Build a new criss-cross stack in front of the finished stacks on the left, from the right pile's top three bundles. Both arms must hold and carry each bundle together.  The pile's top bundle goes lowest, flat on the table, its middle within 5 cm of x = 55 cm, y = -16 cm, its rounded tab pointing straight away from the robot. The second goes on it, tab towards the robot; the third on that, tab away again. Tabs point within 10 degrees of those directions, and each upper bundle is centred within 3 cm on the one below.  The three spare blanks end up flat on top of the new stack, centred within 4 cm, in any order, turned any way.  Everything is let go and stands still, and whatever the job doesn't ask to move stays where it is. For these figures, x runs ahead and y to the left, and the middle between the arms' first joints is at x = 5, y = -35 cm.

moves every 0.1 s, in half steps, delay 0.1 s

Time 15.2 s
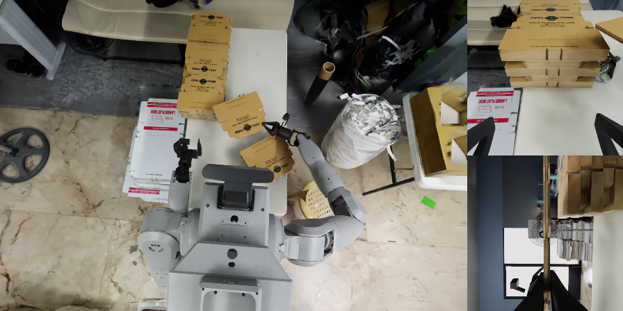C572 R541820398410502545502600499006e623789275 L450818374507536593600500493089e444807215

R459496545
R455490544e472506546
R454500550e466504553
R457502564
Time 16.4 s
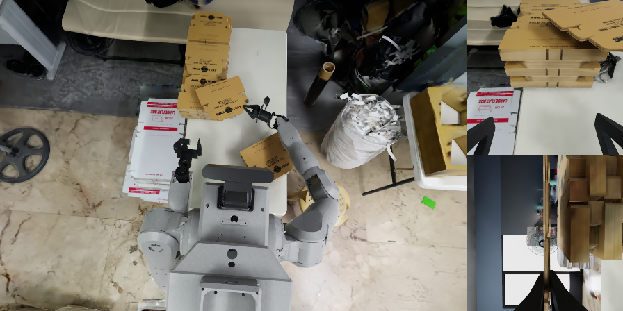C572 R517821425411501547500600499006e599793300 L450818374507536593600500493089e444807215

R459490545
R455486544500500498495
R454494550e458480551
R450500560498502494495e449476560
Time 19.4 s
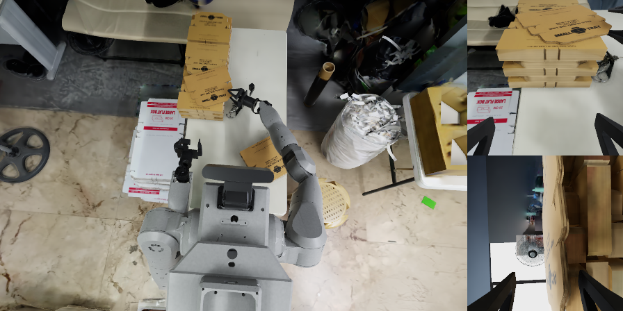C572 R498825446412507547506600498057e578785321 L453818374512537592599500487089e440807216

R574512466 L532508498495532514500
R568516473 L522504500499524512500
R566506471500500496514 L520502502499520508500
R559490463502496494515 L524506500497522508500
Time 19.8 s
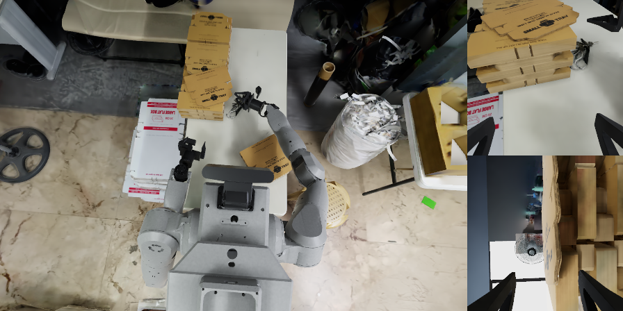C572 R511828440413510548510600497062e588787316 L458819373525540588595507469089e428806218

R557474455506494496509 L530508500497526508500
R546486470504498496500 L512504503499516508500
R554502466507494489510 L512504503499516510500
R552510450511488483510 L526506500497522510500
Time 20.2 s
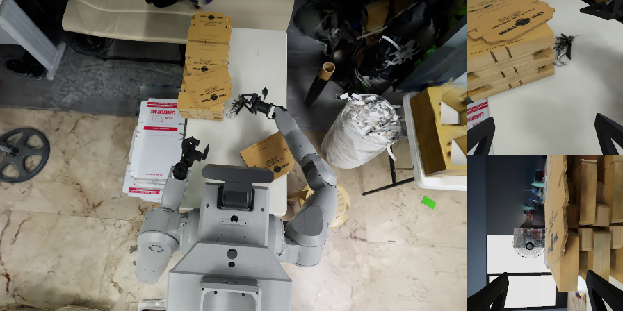C572 R519823434411510545512599502074e600786310 L463820373535543583590510457089e420806222

R546502444513486483506 L532508500495526508500
R552502444515486481509 L524506502497528512500
R556506442516484477509e576464474 L526506504497530514500
R545508454513488481505e563466483 L524504502497524510500
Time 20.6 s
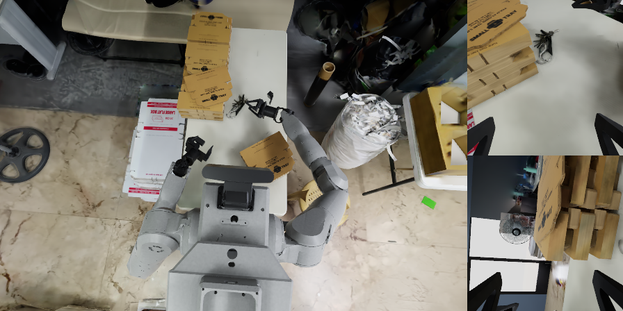C572 R526824421408517536524596514087e611782305 L471822372549548573578514439089e411805229

R547504458515488481500 L522504504497524510500
R551488458519486481500 L528506502497528512500
R535484463515488485500 L526506502497524510500
R545492460515490483500 L519502507499522510500
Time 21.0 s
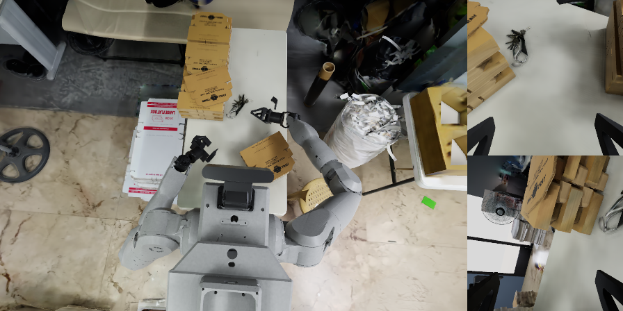C572 R533824412408525529533591526087e622776300 L478823370558553561564516425089e402803238

R548500450516486479500 L524506504497528512500
R536496453513486483500 L526506502497524510500
R545494460515488483500 L517500511499522510500
R549490454519486481500 L523504508499528512500
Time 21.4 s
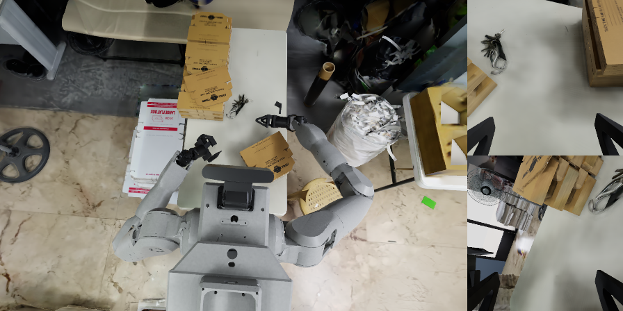C572 R541825403409535524542582538087e631771295 L483824371564558551551518416089e395802249

R535488457513488485500 L524506502499524510500
R545494458513488483500 L517498513501522510500
R548496450518486479500 L527500508499528510500
R535492455515488483500 L524504504497524508500
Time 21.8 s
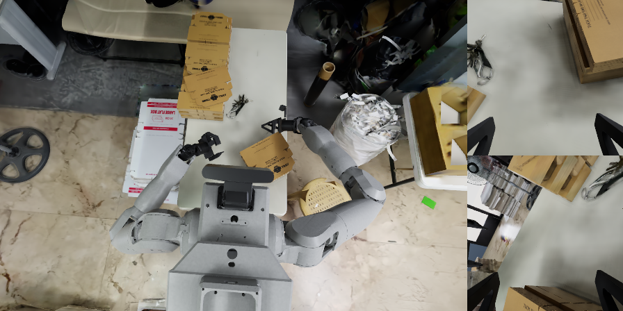C572 R547824393412544519547572552087e638764290 L491827368569564534531516406089e392800260

R541490457513488483500 L519496517501522510500
R548494452516484479500 L525500510501528512500
R535492457515486485500 L525502506499524508500
R541492459515488483500 L521496514501522508500
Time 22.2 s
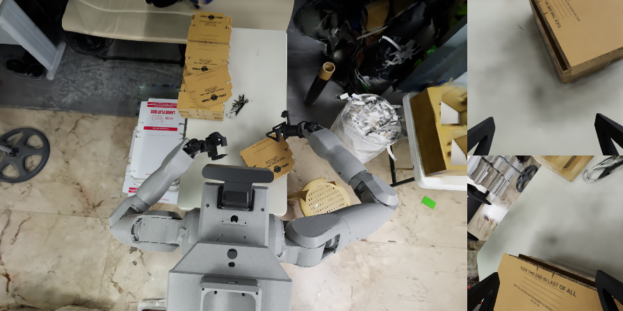C572 R554822384416552514549560563087e645757284 L497827367570569520513516402089e391798272

R548494452516486479500 L527502510499528510500
R535492457513488483500 L526502504499524508500
R543492457513490483500 L525494516501522508500
R548494450518486479500 L529498512499528510500
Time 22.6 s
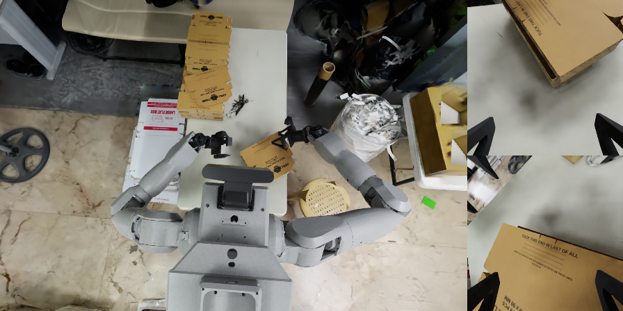C572 R562822376422561514550547573087e651750278 L500828368568573508496515401089e392797283

R533494455515486485500 L527502508499524508500
R543498457513488483500 L531492514502522506500
R548502452516486479500 L533498509499528508500
R533498455513488485500 L528504504497524508500
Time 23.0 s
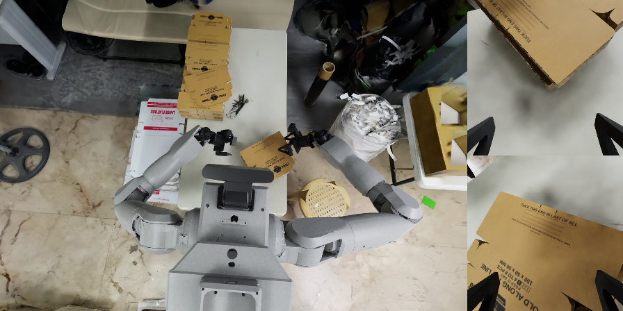C572 R568822366429570513546532583087e655743271 L506831366562578492475510404089e396795293

R541508455513490485500 L533494513500522506500
R546520452516486479500 L533498509501526508500
R535518455513488483500 L531500506499524508500
R534524453509490485500 L533496509498522506500
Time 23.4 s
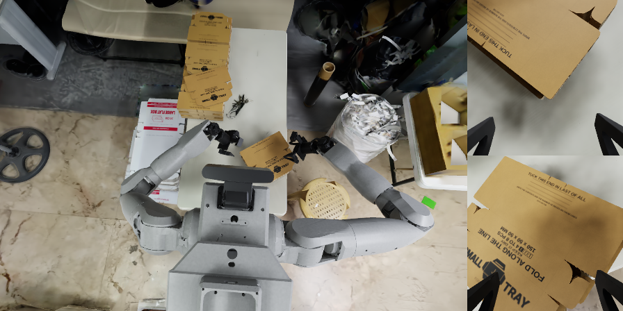C572 R575824357437576514541518589087e658737264 L512832366556581481459507409089e401794303

R535526459513490485500 L529498506498522506500
R533524459511490485500 L527500508500518506500
R527520464507492489500 L525498506500516504500
R522516476507494491500 L518498505498514504500
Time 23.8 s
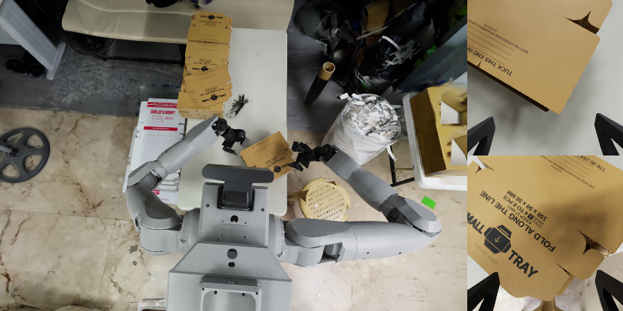C572 R581828350443581515536508593087e659734259 L516832366549583473447504415089e407793310

R517512481505494492500 L514500505498510504500
R513510483504496494500 L512498505500508502500
R511510485504498496500 L510498503500508502500e502484526
R511510487504498496500 L508500501500506502500e498480526
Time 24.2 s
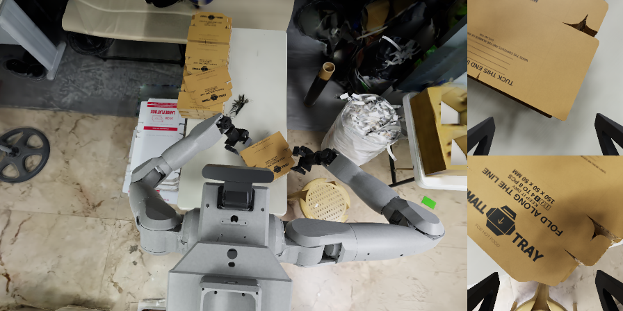C572 R583830348446582517533503594087e660732257 L519832366545584468441501419089e410792314

R511510485504496496500 L507496508500506502500
R511508485504496496500 L505494512502504502500
R509506489 L504500506500504502500
R507504491
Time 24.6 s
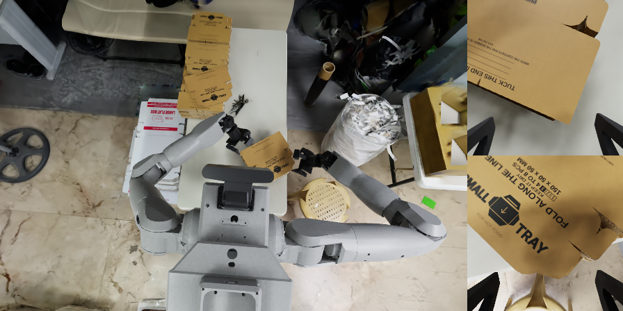C572 R584831345447583517531500595087e660731255 L519832367543584467439501421089e411790317

R504502498 Le497492510
Le497492508
L500496506
L498496506
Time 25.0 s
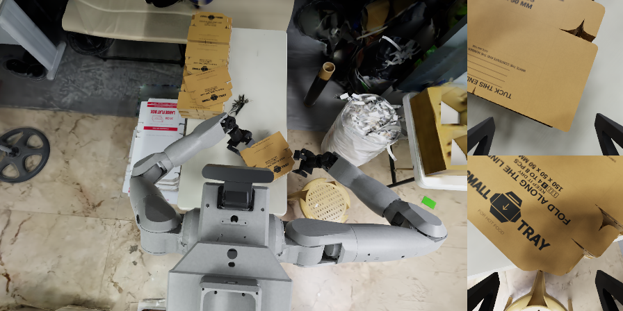C572 R585831345448583517531500595087e660731255 L521832366543584466438500422089e411790318

hold
hold
hold
hold
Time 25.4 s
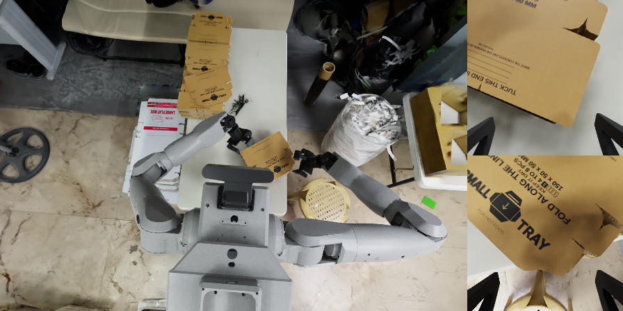C572 R585831345448583517531500595087e660731255 L521832366543584467438500422089e411789318

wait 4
R500530496500498498500 L498532496
R498558494 L497560492500498498500
R495556492 L497556490
R486546495498498502495 L501552486498500502495
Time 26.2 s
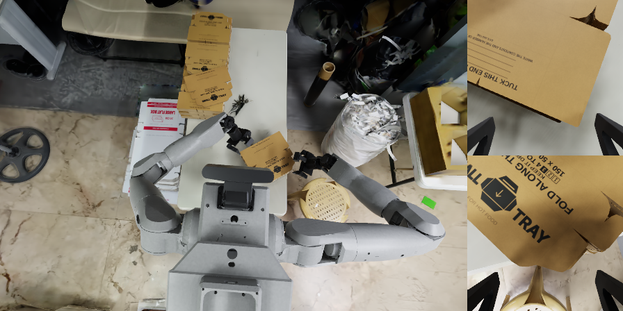C572 R586840344449584517531500595087e660733256 L520839367544584468439502421089e411790317

R488540503500498502495 L507546489500500500495
R491530509 L514530495
R484516505 L519514492
R474500504500498502500 L525504484498502498500
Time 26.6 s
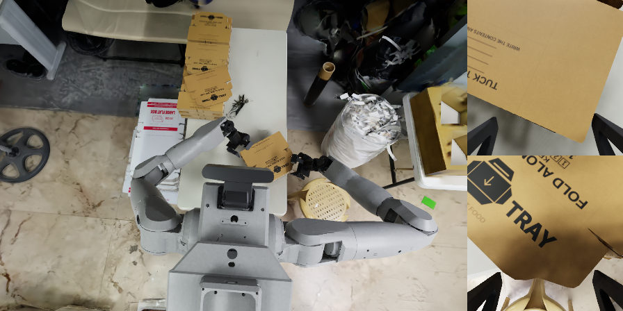C572 R584844345448584517530499595083e659737258 L520845366544584468439501421084e413792315

R471492508502498504500 L527498480
R457482509505496508500 L538492469496504494500
R439474513505494514500 L547486460493506490500
R425466510505492518500 L551480458493506489500
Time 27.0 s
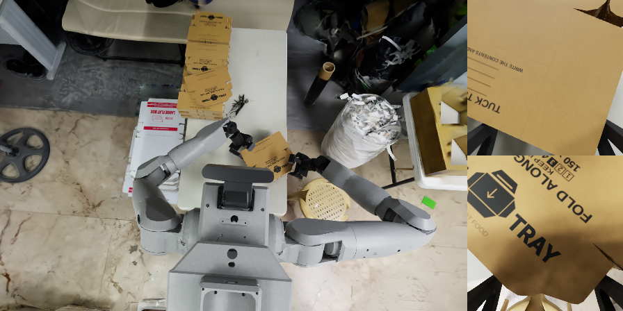C572 R582844345449584518530498595083e658738259 L523845364544584467438501421084e414793315

R410458507506488524500 L562474449491506485500
R412456507508488523494 L563470453493506485495
R414454509508488525494 L563464457493506483495
R415444511508488525495 L563454459493506483495
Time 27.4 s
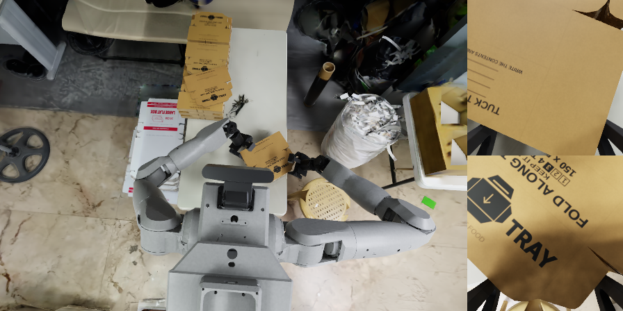C572 R581844346448584518530498595083e658738259 L523845364544583466439500421084e415794315

R413434513510488525505 L565444461495508482505
R415436515510482525500 L563442459495502482500
R417438520510478523500 L561444457494498480500
R416444529510468523500 L556450451494486480500
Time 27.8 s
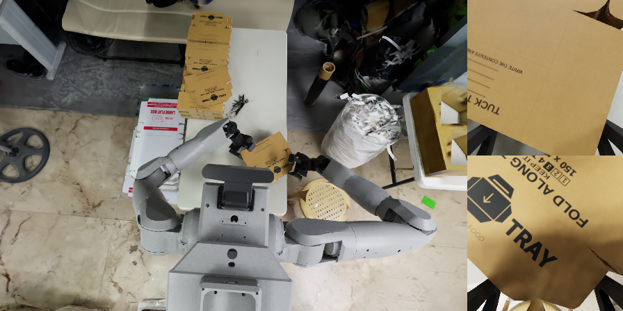C572 R581842345447584516528499596082e658738260 L523842362544583466440499420084e413794313

R416452533508460523500 L552456444496478478500
R412456533506456524500 L548460440496472478500
R408458529504456526500e476550550 L546460444496472478500
R408462527504456526500e474550550 L548458448498474478500
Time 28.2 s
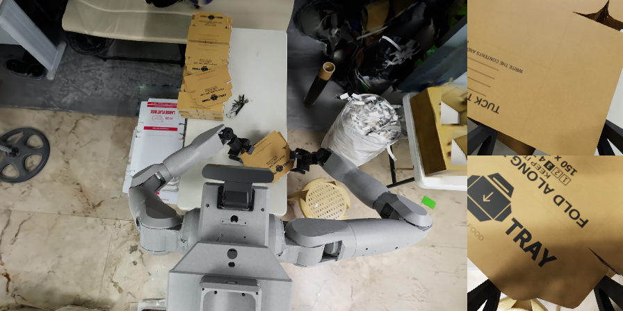C572 R583842350446584504508500600081e657742265 L522842356552581474458498409083e408797304

R408468525504458526500 L548456452502474480500
R405474519502458524500 L548458450500474480500
R407476517502458522500 L551460456502474478500
R408472509502470522500 L552456472504486478500
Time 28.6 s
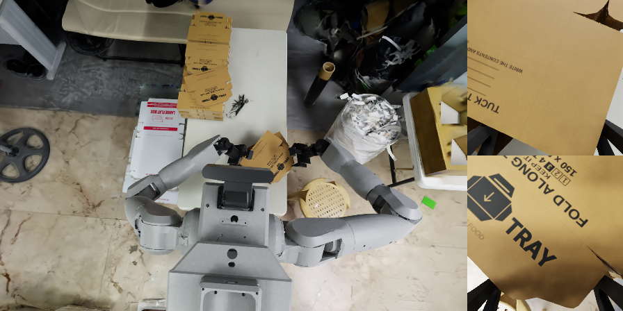C572 R582842357446584493487500599081e654747271 L522843349558580486478499403083e404800293

R408472501500478524500 L551454480504494480500
R409472497500480524500 L551452484505496482500
R413476495500482522500 L551456488507498481500
R415480491498486520500 L551462490507502483500
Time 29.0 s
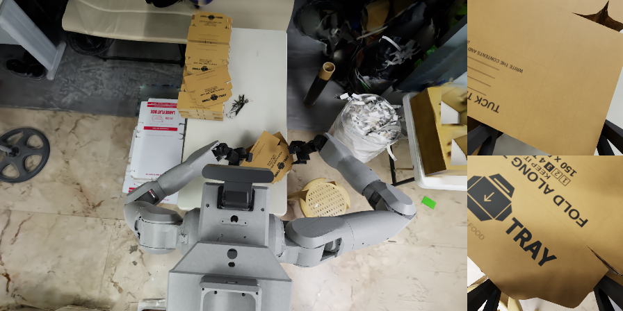C572 R582843358446584490481499598081e652749275 L522844347559580490484499401083e403802287

R415482487498488522500 L550462492505504484500
R416484482498490520500 L548464494505504484500
R418488480498490520500 L546468494505504486500
R418486482498490520500 L546468494505504486500
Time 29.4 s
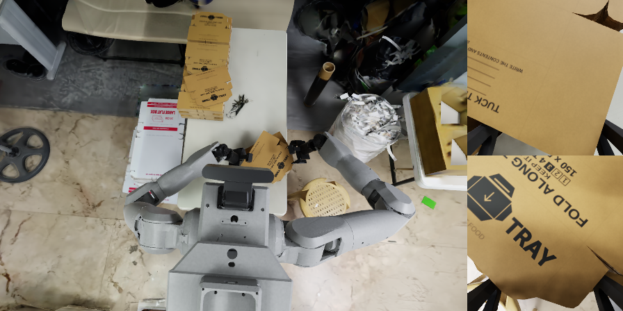C572 R582843359446584490480499598081e651750276 L522844347559580490485500401083e403802287

R418484482498490520500 L546468494505504486500
R418484482498490520500 L546468494505504486500
R418484482498490520500 L546468494505504486500
R418484482498490520500 L546468494505504486500
R418484482498490520500 L546468494505504486500
R418484482498490520500 L546468494505504486500
R418484482498490520500 L546468494505504486500
R418484482498490520500 L546466494505504486500
R439492487497492512500 L534480495503502490500
R459500493498496506500 L520492496502500494500
R482504499500498502500 L510500499502500496500
R502508504500498498500 L498508502502498500500
R510506505500498498514 L494508500502498500514
R517506507500500498510 L490508499500500500508
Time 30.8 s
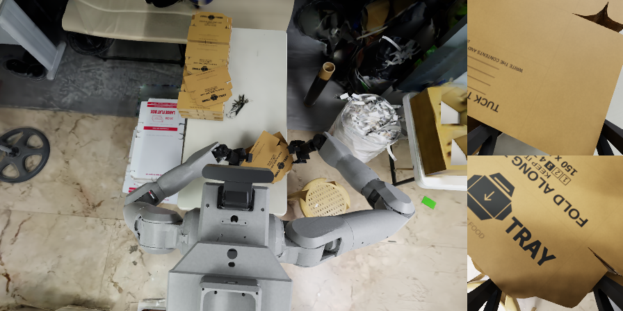C572 R582844359447584489478499598082e651750276 L522845347560580491485501401084e402802286

R513488507500502500508 L490488497500500500506
R508468505 L492468497
R498426494502512500500 L496448502500502500500
R493388489502522500500 L507430508500506500500
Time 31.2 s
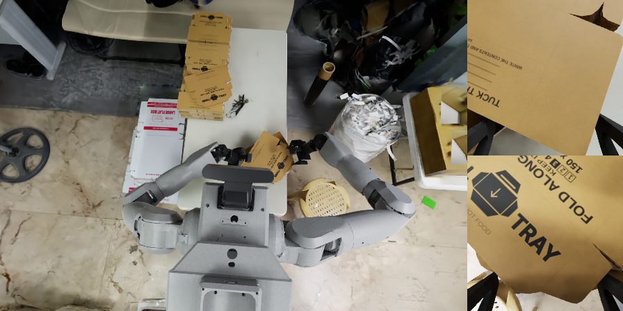C572 R582841358447584490482501598089e653746273 L520841346560580490484500401089e401800288

R488384477502532502500 L512422521502508500500
R492406473502538500500 L514420531504510500500
R487444461500540500500 L519430537502516500500
R482470451498540502500 L523436540502520502500
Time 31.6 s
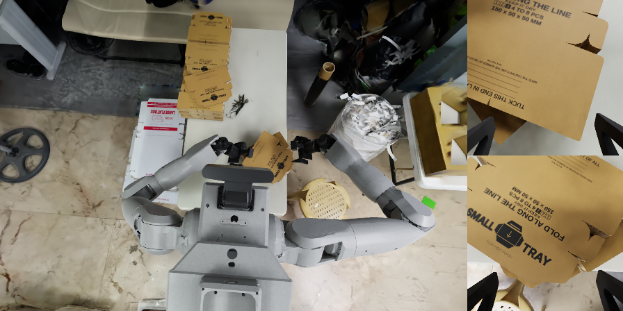C572 R579820354445583507507497600089e658736263 L522828351558580486476500403089e403797297

R482500453498540502500 L528454548504522502500e540484571
R480514453498538502500 L532468554504522500500e549488566
R480526453498540500500 L534494550504524500500
R478528452498540502500 L532508546502524502500
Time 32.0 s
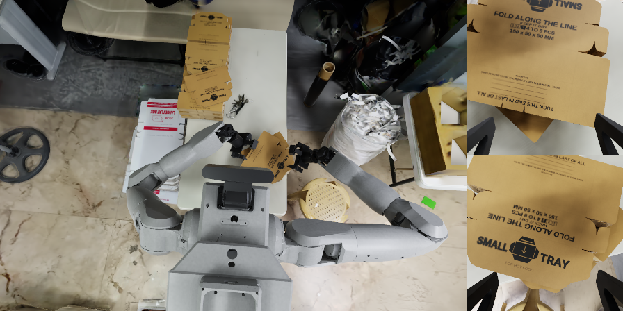C572 R575821348448582524537496593089e661730255 L526822359554581478460501408089e409794310

R476528452498538502500 L532516548502524502500
R480530453496538502500 L532516554502524500500
R478528456498538502500 L534518552502524500500
R476528456498538502500 L534520548502524502500
